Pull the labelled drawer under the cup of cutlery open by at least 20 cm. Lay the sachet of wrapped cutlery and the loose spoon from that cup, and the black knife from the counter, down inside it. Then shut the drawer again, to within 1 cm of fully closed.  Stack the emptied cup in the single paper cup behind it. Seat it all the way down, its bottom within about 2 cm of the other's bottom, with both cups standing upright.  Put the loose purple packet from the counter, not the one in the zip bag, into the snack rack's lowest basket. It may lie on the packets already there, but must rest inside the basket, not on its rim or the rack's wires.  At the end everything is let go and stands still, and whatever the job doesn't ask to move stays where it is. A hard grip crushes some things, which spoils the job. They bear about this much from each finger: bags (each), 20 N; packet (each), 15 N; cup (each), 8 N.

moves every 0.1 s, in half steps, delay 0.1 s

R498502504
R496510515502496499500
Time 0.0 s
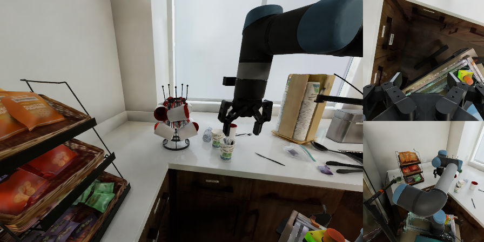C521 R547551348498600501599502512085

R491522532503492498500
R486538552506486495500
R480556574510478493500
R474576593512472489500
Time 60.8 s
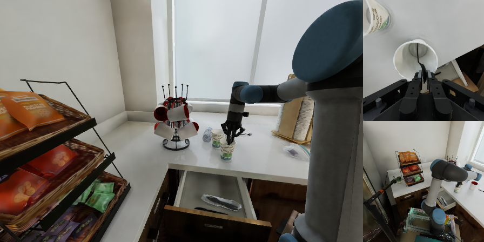C521 R567596425489598487575500434008

R500472500
R500454500
R500420500
R499390498
R499356498
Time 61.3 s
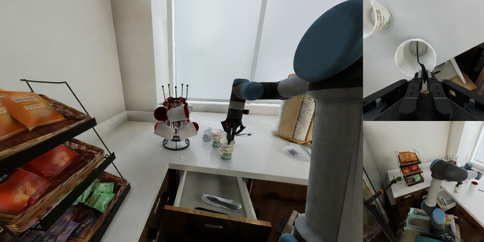C521 R567592425489598486575500434008

R500334497
R491330472504508492492
R484334445507516485492
R474350410509528476492
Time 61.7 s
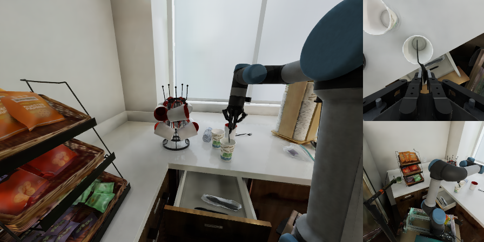C521 R567574425489599487575499434008

R465366382511536467492
R469402401508530474492
R465410389510534470492
R464414380509536468492
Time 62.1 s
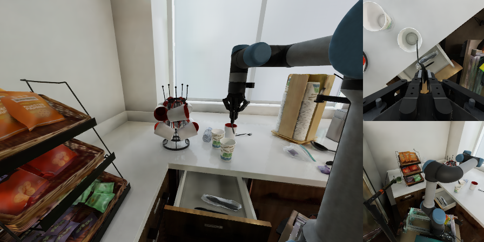C521 R563558414499600491565494425008

R470434403508530474492
R478454427506522481492
R487472455504512489492
R492486476502506493492
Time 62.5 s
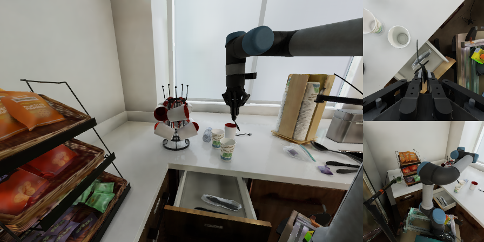C521 R560550402509599493555490417008

R495492486
R497496492
R498498494
hold
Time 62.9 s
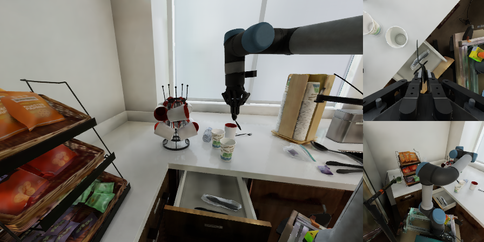C521 R560549400511599494553489416008

hold
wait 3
R498508504
R493522508497504500492
R487548512496510495492
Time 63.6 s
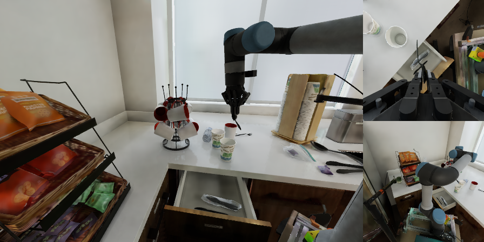C521 R559548400511599494553489416008

R476580518493518490492
R465614521491526484492
R455646520492534479492
R447676516490540473492
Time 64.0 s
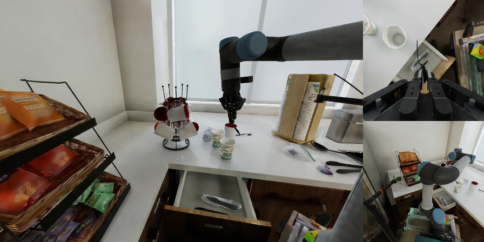C521 R557556401514599491547485413008

R442704508491544467492
R438726496494548462492
R435742483496550458492
R438754466500550453492
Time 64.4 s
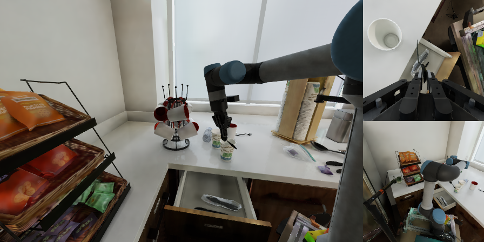C521 R550579403524596484528477407008

R455698469502538462492
R460700455505538459492
R464704442508536457492
R468718427511538454492
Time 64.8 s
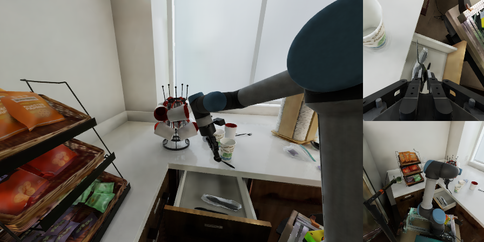C521 R544605399537591479507475404008

R473726413516538451492
R482722401519536451492
R491710397522534452492
R500690398523530453492
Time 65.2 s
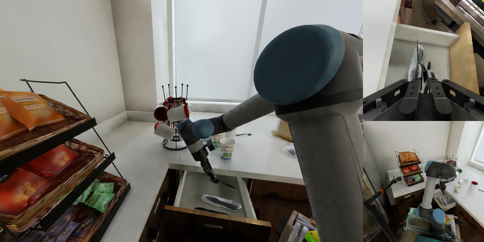C521 R540631389550583477487481403008

R506666404522524459492
R510640413521520465492
R512610429519514471492
R511580447515510479492
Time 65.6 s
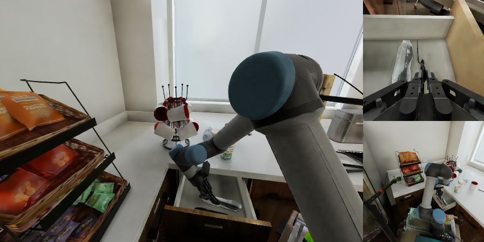C521 R540652378561576478474493404008

R508552464509506486492
R505532479504504492492
R503518488
R502510493
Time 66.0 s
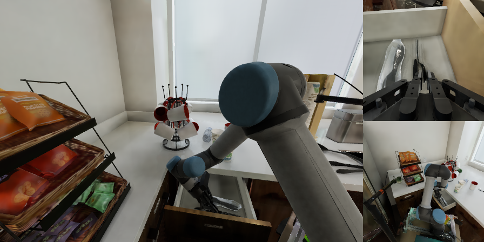C521 R541659373566572479470499405008

R502508496
R502506499
R500506500
R500504500
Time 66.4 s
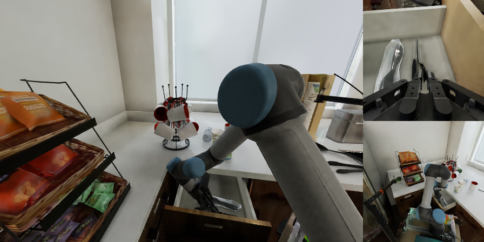C521 R542660372566572479470500405008

hold
hold
hold
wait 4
R498494501500500500521
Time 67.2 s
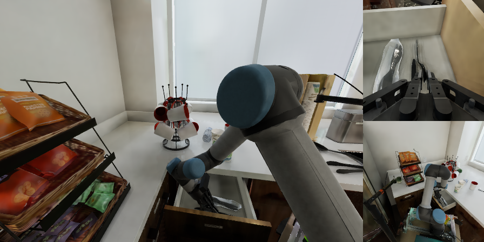C521 R542660372566572479470499405008

R498490501500500500521
R500472500500500500521
R500454500500500500521
R500434500501492502514
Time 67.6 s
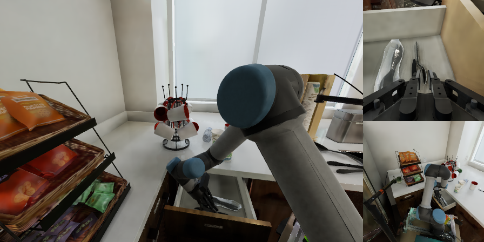C521 R542659372566572479470499405022

R501418502501486502500
R501430502500470503500
R503446500498458504500
R503462500496448505500
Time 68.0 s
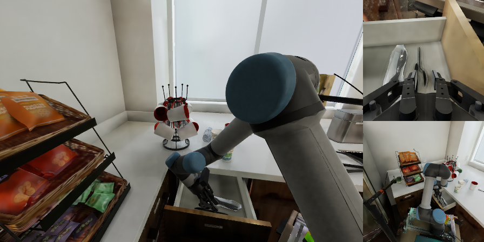C521 R541651373567572483475500403029

R503474500496440505500
R501480502496438505500
R500484500496436505500
R500486500496436505500
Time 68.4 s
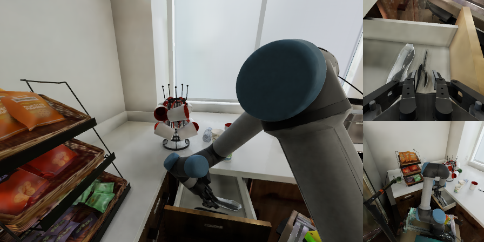C521 R541648373567574498499498400029

R502486499496434505500
R502486499496434505500
R502488499496434505500
R502488499496434505500
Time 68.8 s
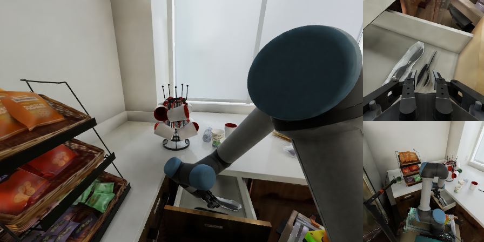C521 R541647374564575514526497403029

R502488499496434505500
R502488499496434505500
R502486499496434505500
R500486497496436505500
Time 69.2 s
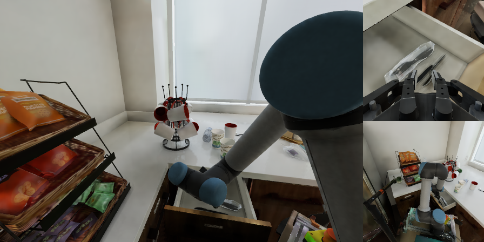C521 R541646374556577530551496414029

R500488497498436504500
R501484494498436504500
R498482491498434504500
R499462458496434505500
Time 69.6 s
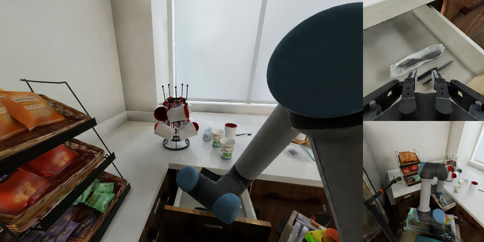C521 R541644374544579543572497431029

R497442425496434505500
R497426395496434505500
R496416374498434507500
R496412364498434507500
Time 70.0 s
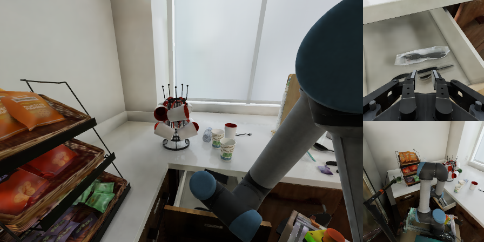C521 R540638367529580552588498453029

R497410358498434507500
R498432390496450505500
R500456423497466502500
R503476453498480501500
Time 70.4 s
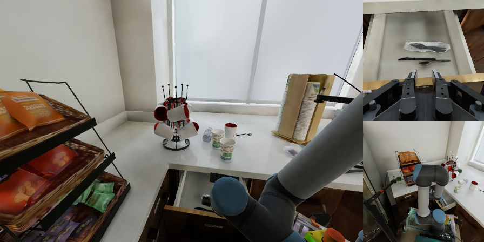C521 R539628352513581557597500477029

R504490475498490501500
R505498486
R504500492
R504502495
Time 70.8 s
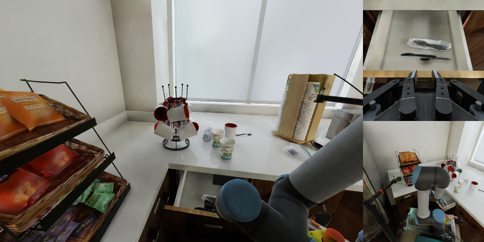C521 R539626348509582557599500483029

hold
hold
hold
hold
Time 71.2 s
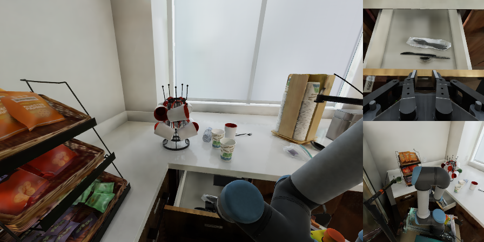C521 R540626347509582557599501484029

hold
R499510498502502499489
R501522494502502499489
R500532490500502500489
R502540486
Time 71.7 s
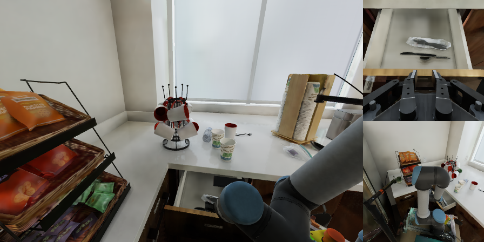C521 R540627347509582557599501484025

R501538484
R501540484
R503542483
R503544483
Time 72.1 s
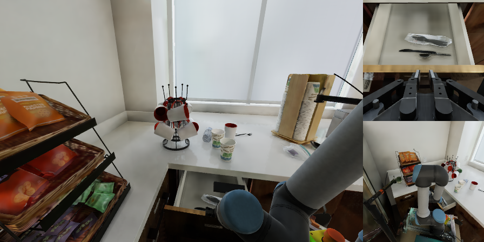C521 R540631345509582557599501483018

R503546480
R503540483
R502540486
R504542489
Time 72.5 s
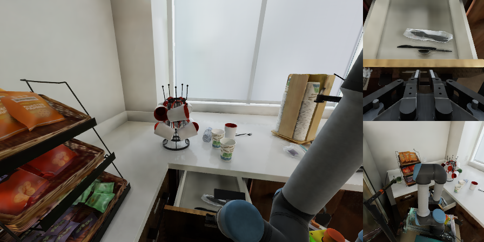C521 R540636343509582557599501483018

R506546491
R505540494
R508536504
R509532516
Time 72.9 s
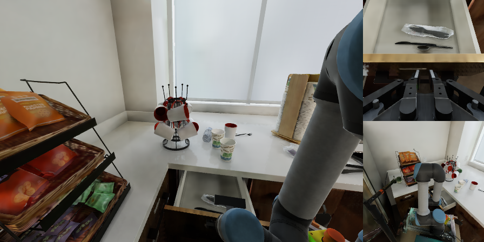C521 R540641342509582557599501483018

R509524516
R509518523
R509514528
R509508536
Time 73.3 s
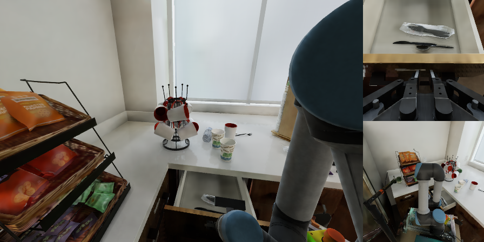C521 R541644344509582557599501483018

R508506541
R509504546
R508502548
R508502551
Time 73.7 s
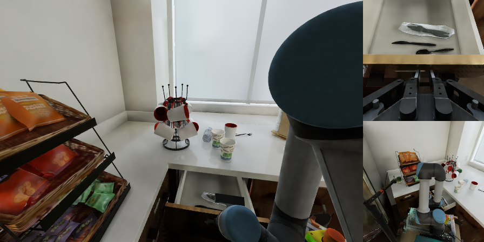C521 R542645349509582556599501483018

R508500551
R506500552
R507500550
R507500550
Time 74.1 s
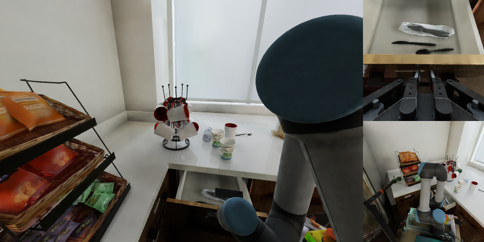C521 R543645354509582556599501483018

R507500550
R507500550
R506500552
R506500552
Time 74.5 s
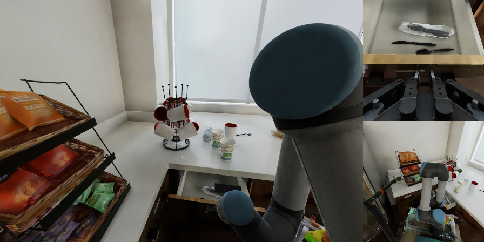C521 R544645360509582556599501483018

R508500554
R508500554
R507500550
R507500550
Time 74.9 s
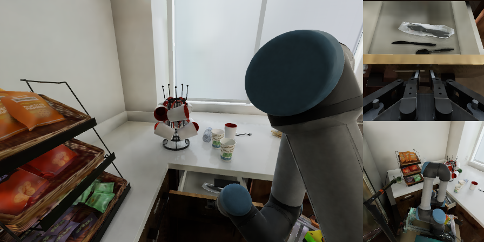C521 R545645366509582556599501483018

R507500550
R506500552
R506500552
R508500554
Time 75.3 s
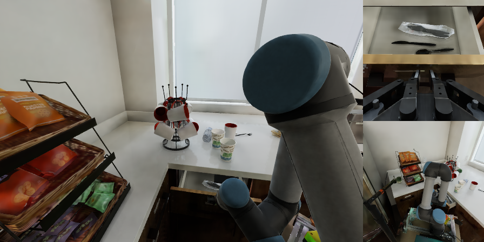C521 R546645371509582556599501483018

R508500554
R508500554
R507500550
R507500550
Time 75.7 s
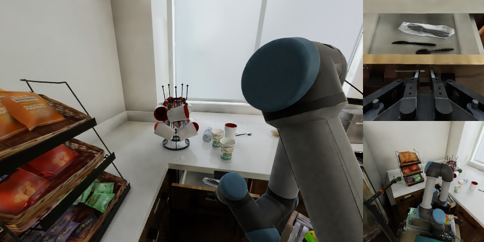C521 R547645377509582556599501483018

R507500550
R506500552
R506500552
R508500554
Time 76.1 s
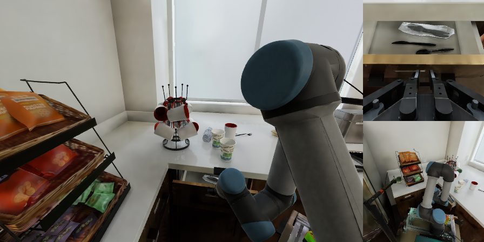C521 R548645383509582556599501483018

R508500554
R508502554
R507502550
R507502550
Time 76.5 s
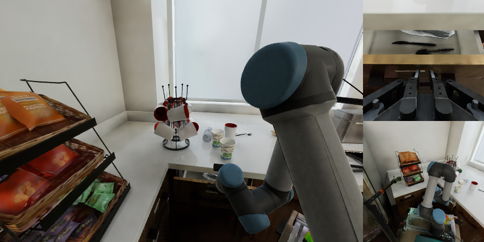C521 R549645388509582557599501483018

R507502550
R508500551
R508500551
R509500553
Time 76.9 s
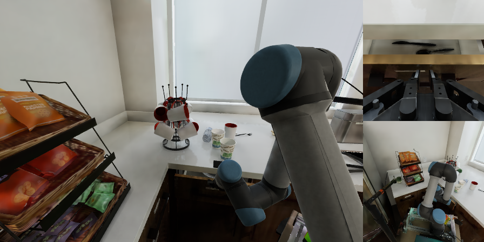C521 R550645394509582557599501483018

R508500554
R508500554
R507500547
R508502544
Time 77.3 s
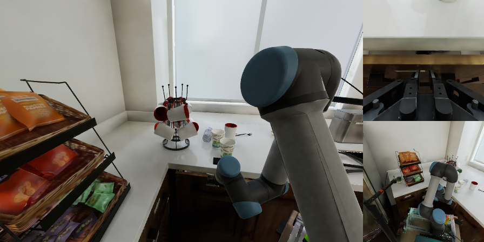C521 R551645400509582556599501483018

R505502541
R505502534
R504502529
R503500520
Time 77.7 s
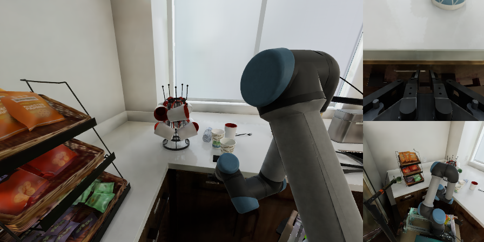C521 R552645404509582557599501483018

R502500513
R499492498
R497484482
R494446462
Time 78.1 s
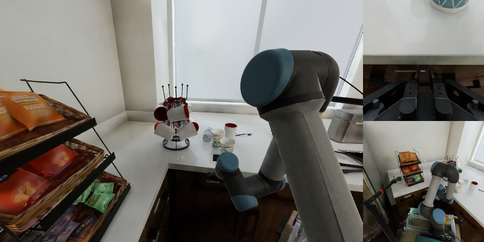C521 R552645406509582557599501483018

R490412443
R491376447489498506500
R492352456480496510500
R499336476471496514500
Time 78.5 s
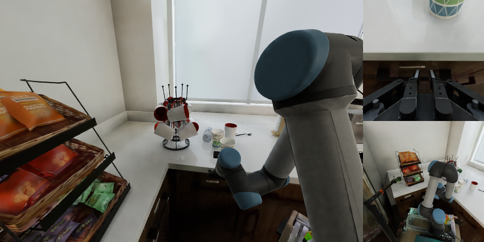C521 R551636401509583556599501483018

R507330490466496518500
R527332517463496520500
R546338538463496520500
R568354562463496520500
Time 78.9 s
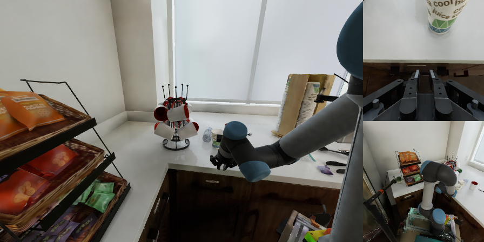C521 R552617399502590544599505485018

R584368580463496520500
R595378592463496520500
R576410573472496516500
R579414576473496517500
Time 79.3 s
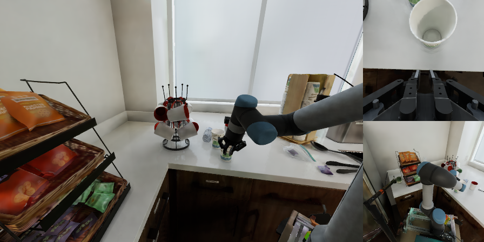C521 R560602408494596529598511485018

R582414581473496517500
R591408590470496517500
R598404599467496519500
R603400603464496519500
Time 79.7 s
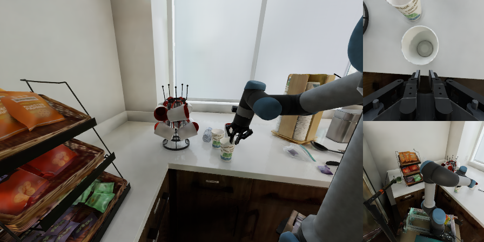C521 R570591418487598517598516485018

R581424579472498516500
R556446556481498511500
R533470531489500506500
R516484515
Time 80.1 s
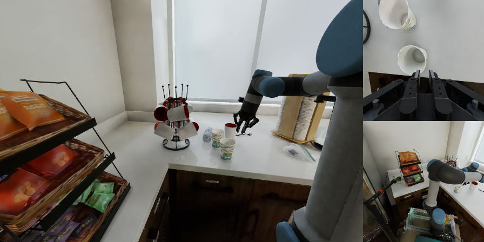C521 R580582428480598505597520484018

R509492508
R505496504
R502498503
hold
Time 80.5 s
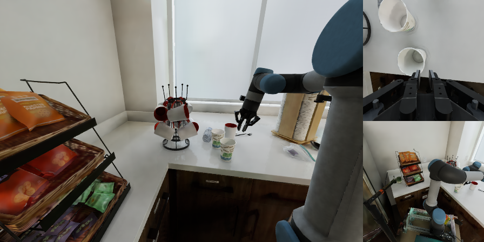C521 R581580429480598503596521484018

hold
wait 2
R494528502
R482590509
R470650510
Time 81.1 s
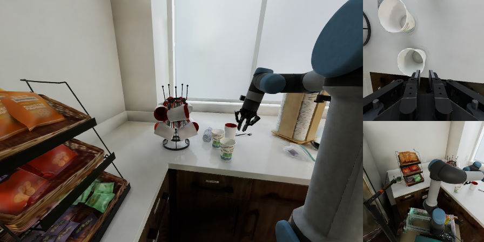C521 R582581430480598503596521484018

R466664505
R470634500
R479590495
R486552495
